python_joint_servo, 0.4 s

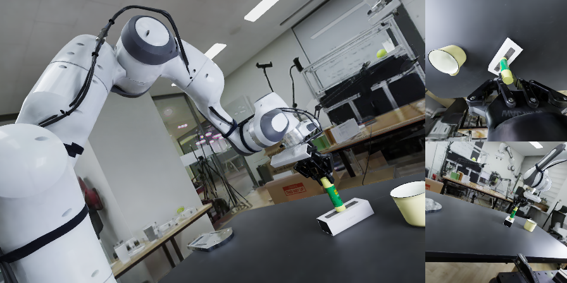R joints -6 43 -2 -103 2 162 -1, 712 -95 151, 27 -4 -96, 13 99 0, 30. Camera -64 -460 381, 72 70 6, 65 -63 -44
arm.servo_j([-0.105, 0.746, -0.028, -1.797, 0.036, 2.825, -0.022])
arm.gripper.move(0.030)

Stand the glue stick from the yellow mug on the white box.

arm.servo_j([-0.106, 0.753, -0.025, -1.794, 0.039, 2.838, -0.021])
arm.gripper.move(0.000)
